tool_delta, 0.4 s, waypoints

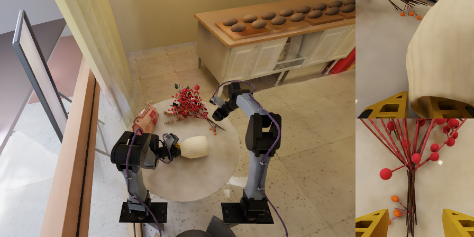R 208 713 608, -40 87 29, 61 1 79, 47. L -8 784 432, 85 34 41, 50 -25 -83, 13. Camera 820, -2 77 63, 100 3 0

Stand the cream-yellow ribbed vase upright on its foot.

R500500500500500500499 L506498500502502504487
